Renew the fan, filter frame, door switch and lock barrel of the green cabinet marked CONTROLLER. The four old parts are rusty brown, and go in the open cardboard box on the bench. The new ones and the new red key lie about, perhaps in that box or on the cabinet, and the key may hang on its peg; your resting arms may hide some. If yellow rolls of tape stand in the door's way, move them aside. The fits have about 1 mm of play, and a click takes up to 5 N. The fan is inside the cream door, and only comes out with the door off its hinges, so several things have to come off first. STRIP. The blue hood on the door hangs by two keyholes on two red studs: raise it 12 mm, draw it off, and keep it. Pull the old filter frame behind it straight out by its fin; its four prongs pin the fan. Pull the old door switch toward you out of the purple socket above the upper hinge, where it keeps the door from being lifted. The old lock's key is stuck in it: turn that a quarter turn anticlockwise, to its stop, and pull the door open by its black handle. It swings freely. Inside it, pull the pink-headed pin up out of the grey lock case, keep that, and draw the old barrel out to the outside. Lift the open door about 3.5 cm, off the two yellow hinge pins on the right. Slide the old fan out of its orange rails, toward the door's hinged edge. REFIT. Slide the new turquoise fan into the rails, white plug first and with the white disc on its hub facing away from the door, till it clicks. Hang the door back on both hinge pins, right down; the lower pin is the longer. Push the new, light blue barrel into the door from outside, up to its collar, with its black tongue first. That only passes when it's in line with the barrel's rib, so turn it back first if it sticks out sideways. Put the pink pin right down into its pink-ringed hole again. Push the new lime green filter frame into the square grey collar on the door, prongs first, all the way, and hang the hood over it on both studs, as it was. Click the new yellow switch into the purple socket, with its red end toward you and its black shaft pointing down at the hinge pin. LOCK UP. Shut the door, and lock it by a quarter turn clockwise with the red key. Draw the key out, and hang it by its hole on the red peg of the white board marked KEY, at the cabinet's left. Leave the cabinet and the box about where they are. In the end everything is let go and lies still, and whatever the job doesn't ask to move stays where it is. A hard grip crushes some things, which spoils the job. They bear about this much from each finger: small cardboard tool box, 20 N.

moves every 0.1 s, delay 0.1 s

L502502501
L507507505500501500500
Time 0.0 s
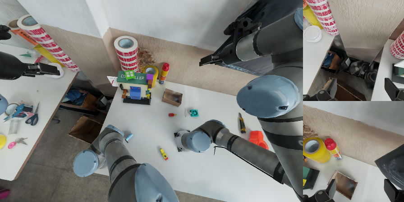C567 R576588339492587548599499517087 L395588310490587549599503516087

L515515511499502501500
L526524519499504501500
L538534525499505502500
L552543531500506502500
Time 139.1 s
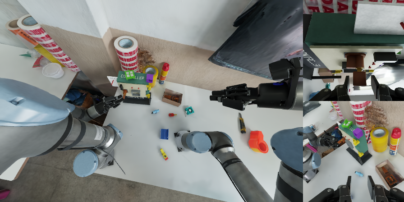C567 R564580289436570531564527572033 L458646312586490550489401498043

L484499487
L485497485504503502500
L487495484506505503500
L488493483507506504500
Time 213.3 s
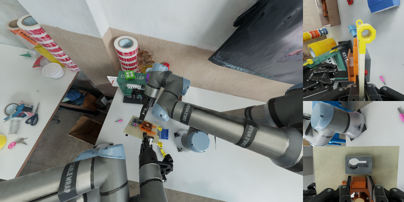C567 R490638268472566430514575565033 L497633252488569571470566431007

R503503496
R508502495
R513502494
R517502493
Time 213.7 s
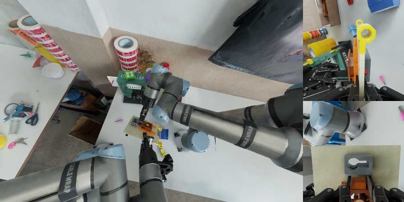C567 R491639267472566430514575565033 L497633252488569571470566431007

R521502492
R520502493
R521502493
R522502492
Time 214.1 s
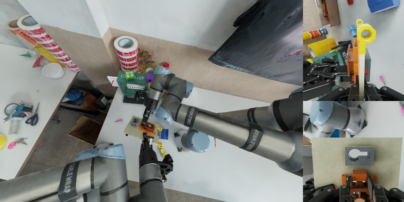C567 R495639266472566430514575565033 L497633252488569571470565431007

R519502493
R519502493
R520502493
R516502495
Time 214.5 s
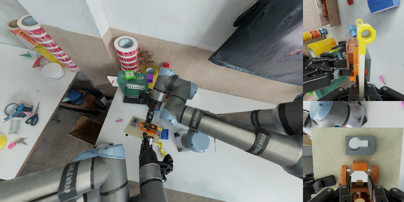C567 R500639264472566430514575565033 L497633252488569571470565431007

R516502495
R516502495
R512502495
R511502496
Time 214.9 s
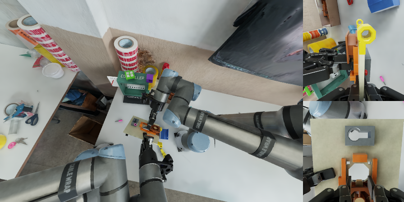C567 R504640263472566430514575565033 L497633252488569571470565431007

R510502496
R508501497500500500540
R506501498500500500540
R504501498500500500540
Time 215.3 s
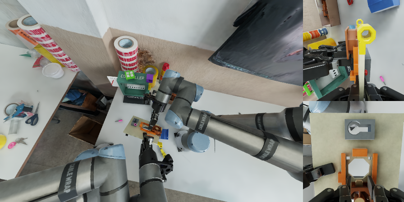C567 R506640262472566430514575565038 L497633252488569571470566431007

R503501499500500500540
R502501499500500500531
R501500499500500500515
hold
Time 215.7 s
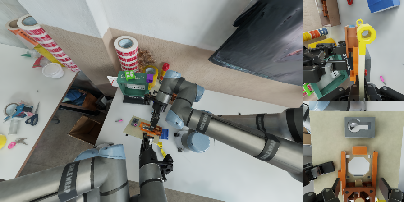C567 R506640262472566430514575565073 L497633252488569571470566431007

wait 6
R503501499
R506501498
R508502497
R508502497
R508502497
R508502497
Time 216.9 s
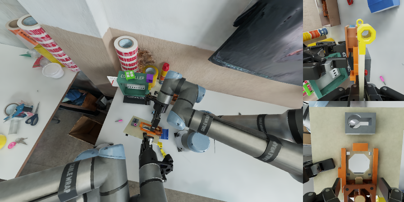C567 R508640261472566430514575565073 L497633252488569571470566431007

R508502497
R508502497
R508502497
R508502497
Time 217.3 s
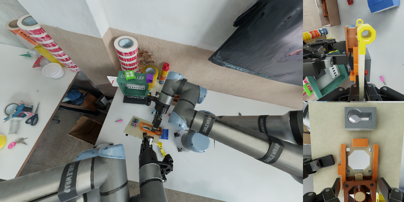C567 R510641260472566430514575565073 L497633252488569571470566431007

R507501497
R506501497
R506501498
R505501498
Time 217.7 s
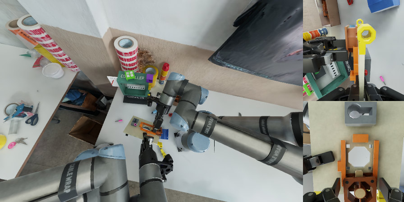C567 R511641260472566430514575565073 L497633252488569571470566431007

R505501499
R505501499
R504501499
R504502498
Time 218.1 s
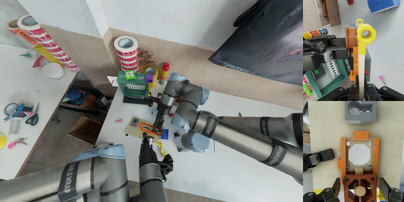C567 R512641259472566430514575565073 L497633252488569571470566431007

R504502498
R504501499
R504501499
R504501499
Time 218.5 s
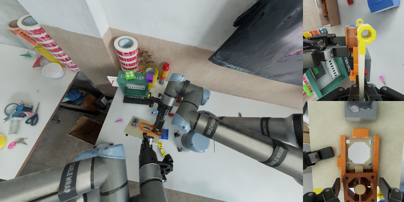C567 R513641259472566430514575565073 L497633252488569571470566431007

R504501499
R504501499
R503501499
R502501499
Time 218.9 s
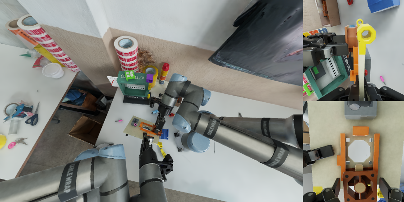C567 R514641259472566430514575565073 L497633252488569571470566431007

R501501500500500500460
R501501500500500500460
R501500500500500500460
hold
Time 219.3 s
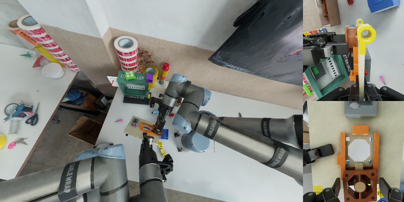C567 R514641259472566430514575565064 L497633252488569571470566431007

R501500500500500500460
R500500500500500500460
R500500500500500500460
R500500500500500500460
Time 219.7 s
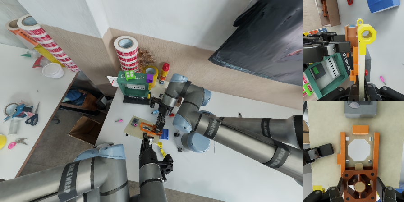C567 R514641259472566430514575565060 L497633252488569571470565431007

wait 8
R501500500500501498490
R502500499499503497490
R505500498499504496490
R507500497498504495490
R509500497498504496490
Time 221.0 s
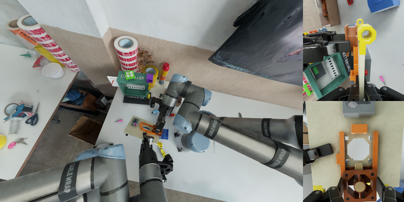C567 R515641258472566430517575564060 L497633252488569571470565431007

R510501497499503497490
R509501497
R509501497
R509501497
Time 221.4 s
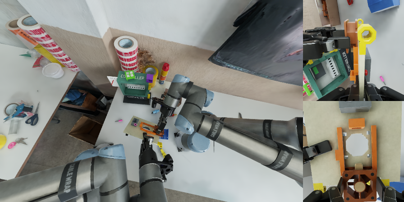C567 R517642258472566430521575563060 L497633252488569571470565431007

R508500497
R508500498
R507500498
R507500498
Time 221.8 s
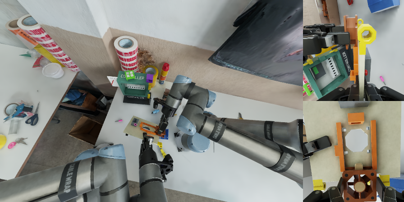C567 R519642257472566430521575563060 L497633252488569571470565431007

R506501498
R505501498
R505501499
R504500499
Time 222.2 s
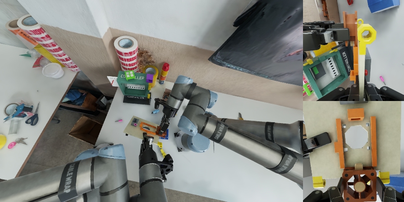C567 R520642256472566430521575563060 L497633252488569571470565431007

R504500499
R504500499
R503500499
R502498499
